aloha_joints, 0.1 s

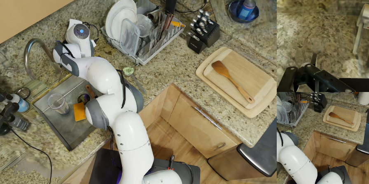R joints 28 55 16 -63 6 157 -29, 712 584 149, 37 55 -75, -83 56 0, 88. Camera 1 32 1081, 44 8 -90, 18 -98 0
[0.492, 0.966, 0.275, -1.106, 0.099, 2.742, -0.510, 1.00]

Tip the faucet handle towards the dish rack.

[0.396, 0.692, 0.328, -1.484, 0.133, 2.813, -0.531, 1.00]
